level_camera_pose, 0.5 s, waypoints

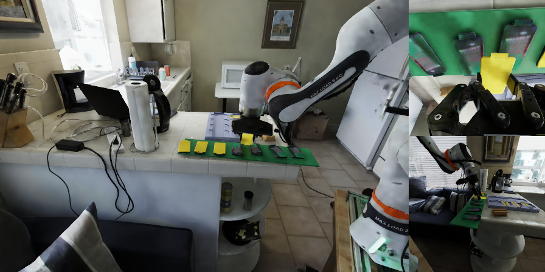R 189 399 768, 8 91 41, -98 0 20, 48. Camera 460, 0 45 89, 100 -1 0
R547600442508591541402500520048

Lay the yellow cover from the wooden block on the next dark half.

R541601439509591540402500520008
